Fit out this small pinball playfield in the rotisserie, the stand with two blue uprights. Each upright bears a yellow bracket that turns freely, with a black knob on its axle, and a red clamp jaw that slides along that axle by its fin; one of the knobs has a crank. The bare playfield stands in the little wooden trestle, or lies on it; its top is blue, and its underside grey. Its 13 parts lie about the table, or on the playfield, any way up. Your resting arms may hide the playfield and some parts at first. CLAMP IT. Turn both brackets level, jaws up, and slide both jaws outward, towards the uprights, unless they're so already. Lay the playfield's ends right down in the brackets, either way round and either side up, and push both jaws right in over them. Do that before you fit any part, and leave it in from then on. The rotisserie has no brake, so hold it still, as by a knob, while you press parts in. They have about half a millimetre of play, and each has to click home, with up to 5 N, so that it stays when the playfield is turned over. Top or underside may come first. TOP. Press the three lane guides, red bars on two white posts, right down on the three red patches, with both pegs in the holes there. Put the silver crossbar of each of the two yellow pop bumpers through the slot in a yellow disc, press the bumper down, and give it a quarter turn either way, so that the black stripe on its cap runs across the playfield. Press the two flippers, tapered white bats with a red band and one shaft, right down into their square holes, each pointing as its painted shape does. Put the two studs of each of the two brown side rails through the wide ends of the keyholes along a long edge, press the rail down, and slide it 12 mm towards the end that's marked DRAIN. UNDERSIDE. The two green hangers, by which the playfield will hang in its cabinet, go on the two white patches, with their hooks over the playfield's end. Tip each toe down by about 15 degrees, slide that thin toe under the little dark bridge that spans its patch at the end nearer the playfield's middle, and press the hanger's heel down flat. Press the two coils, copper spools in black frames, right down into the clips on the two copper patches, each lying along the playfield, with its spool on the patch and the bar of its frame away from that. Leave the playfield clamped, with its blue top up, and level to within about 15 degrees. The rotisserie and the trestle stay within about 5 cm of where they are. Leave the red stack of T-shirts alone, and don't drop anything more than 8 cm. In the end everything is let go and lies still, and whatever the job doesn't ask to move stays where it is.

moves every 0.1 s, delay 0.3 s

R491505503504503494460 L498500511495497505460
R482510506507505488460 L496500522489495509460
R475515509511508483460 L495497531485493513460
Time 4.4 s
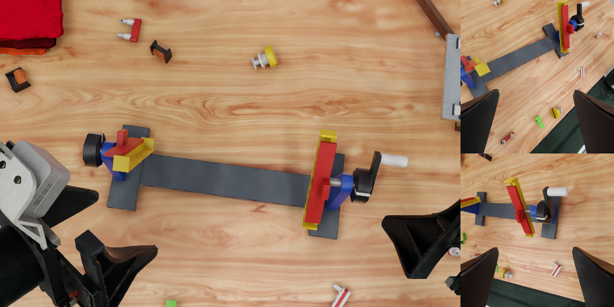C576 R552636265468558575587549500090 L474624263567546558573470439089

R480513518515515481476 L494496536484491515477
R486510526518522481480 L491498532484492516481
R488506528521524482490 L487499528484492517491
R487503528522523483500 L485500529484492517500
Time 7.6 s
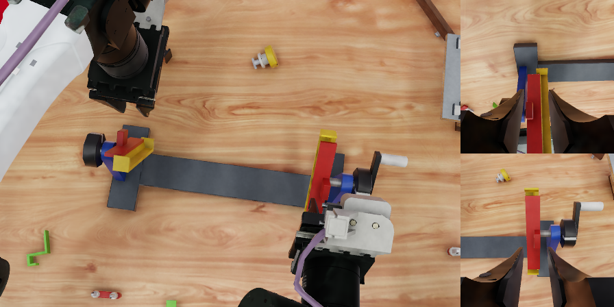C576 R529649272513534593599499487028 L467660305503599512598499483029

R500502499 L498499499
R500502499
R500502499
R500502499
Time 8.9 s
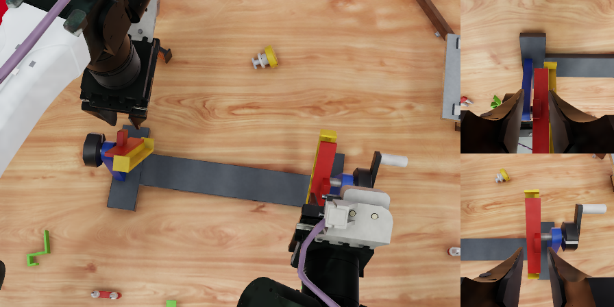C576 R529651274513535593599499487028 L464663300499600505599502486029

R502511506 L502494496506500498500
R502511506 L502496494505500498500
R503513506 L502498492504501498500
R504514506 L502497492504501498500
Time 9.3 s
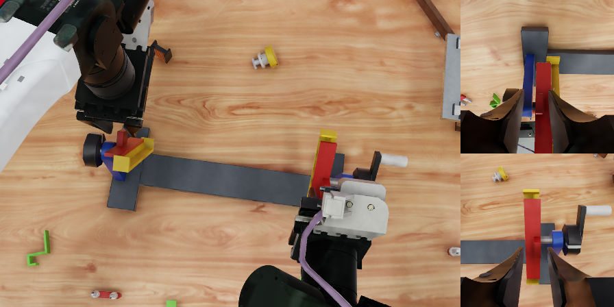C576 R529653276513535593599499487028 L463663298499600508599502487029

R503511504 L503494495504501498500
R503508503 L503493496504501498500
R503507501 L503493497504501498500
R504507501 L503494497504501498500
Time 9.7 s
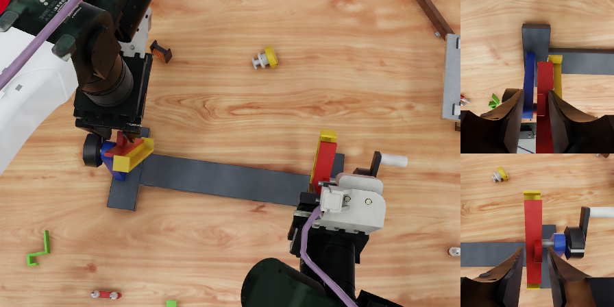C576 R529655278513535593599498487028 L462664297500600508599501487029

R504507500 L503493497504501498500
R504507500 L503493497503501499500
R504506500 L503493498503501499500
R502505500 L503495499
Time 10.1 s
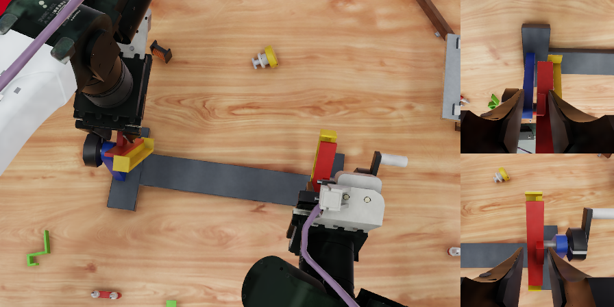C576 R529655278512535593599499487028 L462664296500600509599501488029

R501502500
hold
L499502501
L499502501
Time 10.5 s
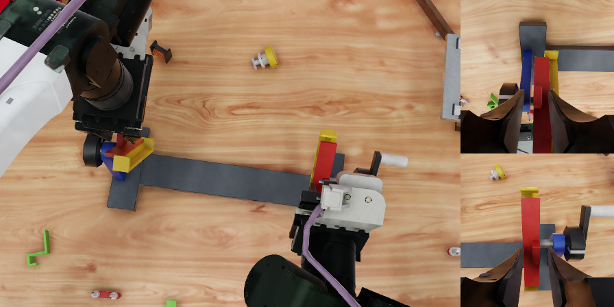C576 R530657278513535593599498487028 L463661296501599512599500487029

L500502501
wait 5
R500500500500500501472 L500502500499500500472
R500500500500500501472 L500502500499500500472
R500500500500500501482 L500502500499500500482
R499500500500500501491 L499501500500501501492
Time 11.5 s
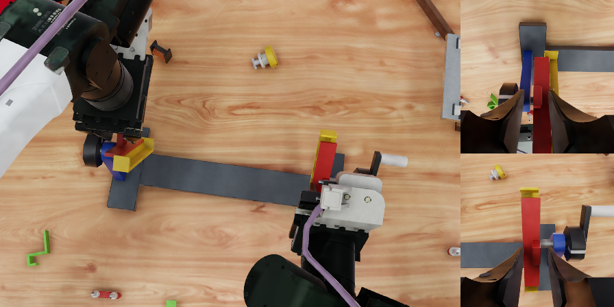C576 R530657278513535593599498487018 L463661296501599512599501487019

R499500500500500501491 L499501500500501501492
R500500500500500500491 L499501500499500500492
L499501500
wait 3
R500499502492499502491 L500499499508501499492
R500499504484499503491 L500497499516501498492
R500499505477499504491 L499495498523500497492
R500499505473499503491 L498494499527500496492
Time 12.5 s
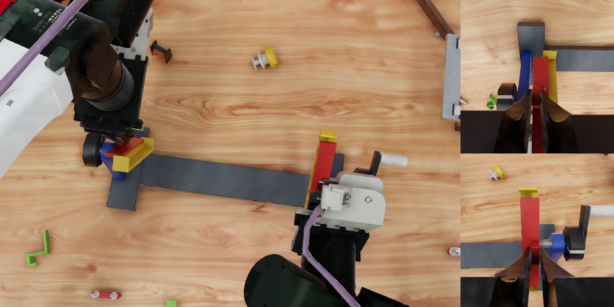C576 R530657278513537592599498487009 L464661296502599514599500487009

R500500505473500503491 L499494499527500496492
R500501504473500503492 L499494498527500496492
R500501504473500503492 L499495497527500496492
R500502504473499503492 L499495497527500496492
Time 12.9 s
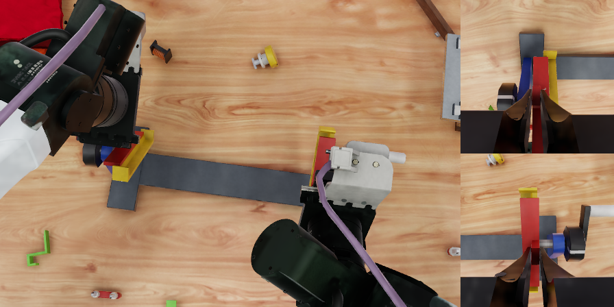C576 R530657280511559580599500487009 L463659295506592540599500486009

R500502504473499503492 L499495497527500496492
R500503505473499503492 L499495496527500496492
R503502502480499501492 L499495496527500496492
R507502500488499500492 L498496496528500496492
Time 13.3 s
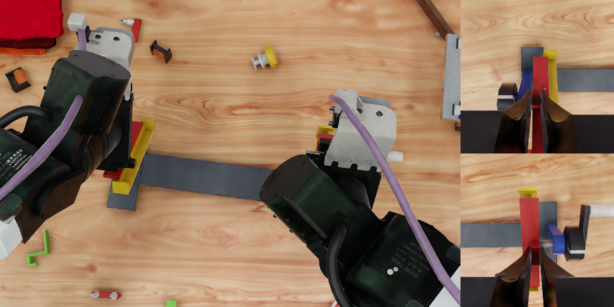C576 R530657281508579561599500487009 L463658294509577564599500486009

R510502499495499499492 L498496495528500496492
R513501498497499499492 L498497495526500496492
R512501498498499498492 L499498497519500497492
R513501498 L499498497518500497492
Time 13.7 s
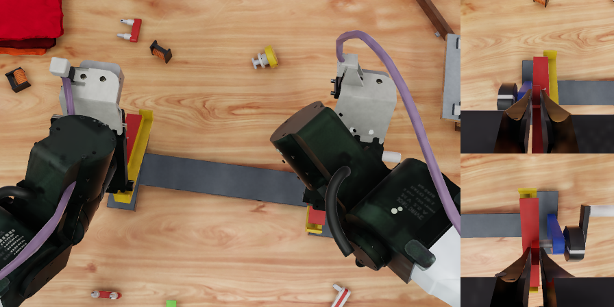C576 R531657282507586551599500487009 L463656293511558581599500486009

R514501498 L499498497519501497492
R514501498 L499498497518501497492
R512501498 L497499499513501498492
R508501498 L496499500507501499492
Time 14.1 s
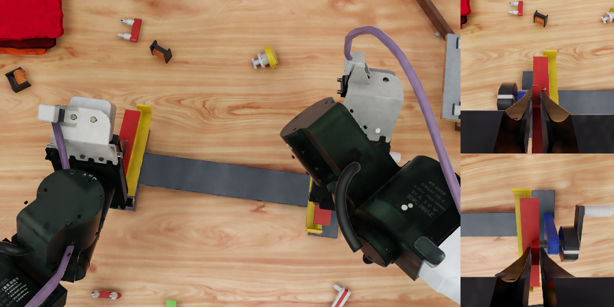C576 R533657282506586550599500487009 L463656292512539591599500487009

R508501498 L497500500504501500492
R508501498 L498500500
R508501498 L498500500
R508501498 L498500500
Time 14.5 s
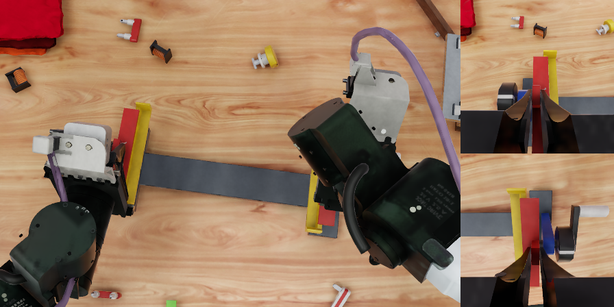C576 R534657282506586550599501487009 L463655291513532594599500486009

R508501498 L498500500
R508501498499500497491 L498500500
R508501498499500497491 L498500500
R508501498499500497491 L498500500
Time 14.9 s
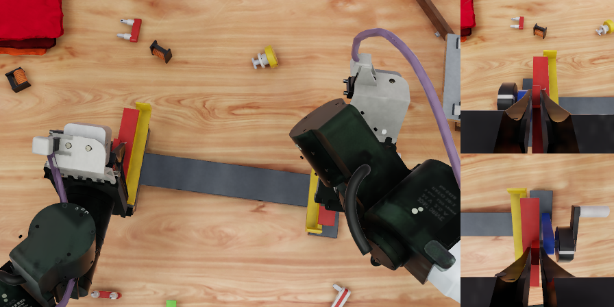C576 R534657282505586550599502488009 L463655291513532594599500486009

R508501498499500497491 L498501500
R508501498499501496491 L498500500
R507501498499501496491 L498500500
R508501498499501496491 L498500500
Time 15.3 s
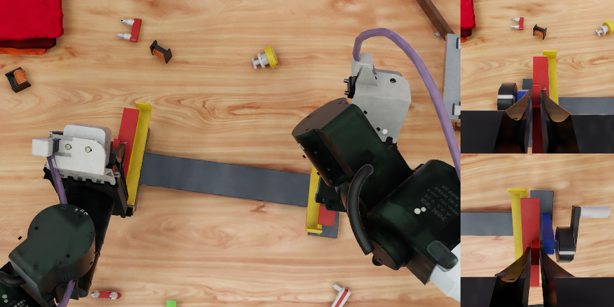C576 R534657282504586550599502488009 L463655291513531594599500486009

R508501498499501496491 L498500500
R506501499499501497491
R504501499499500498491 L499500500
R502501499 L500500500
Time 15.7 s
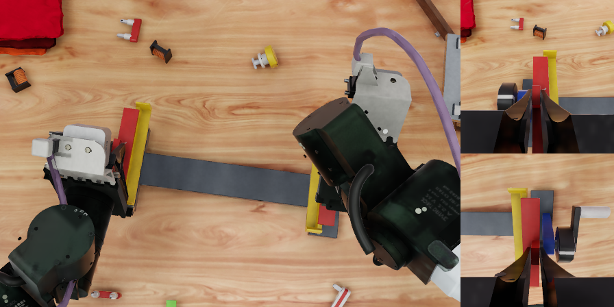C576 R534657282504586550599502488009 L463655291513531594599500486009

R501501500500500500491 L501500500500500500492
R501501500500500500519 L500500500500500500520
R501501500500500500519 L500500501500500500520
R501501500500500499517 L500500501500500500518
R497501499
R493501499
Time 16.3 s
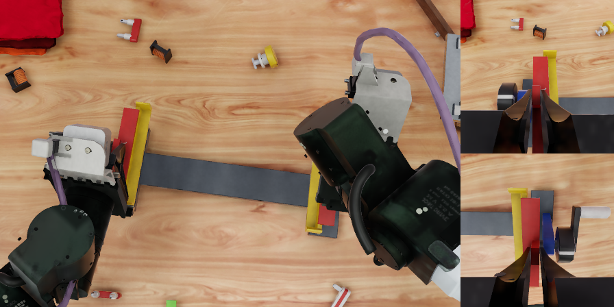C576 R535657282504586550599502489025 L463655291513531594599501486026

R493501499
R494501499
R495492500 L501490500
R496483500 L501482500
R496470501 L500470500
